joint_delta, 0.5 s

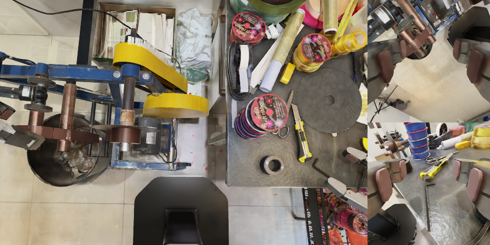R joints 61 -56 120 86 -64 77 -88, 336 -453 78, 57 75 -33, 74 -65 -21, 101. L joints -149 -74 114 -106 -70 148 -23, 440 426 160, -8 -3 -100, -67 -74 8, 102. Camera 364 19 838, 13 -2 -99, 0 -100 2

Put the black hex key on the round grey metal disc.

R539458509423487579311499 L500497501500500500497500
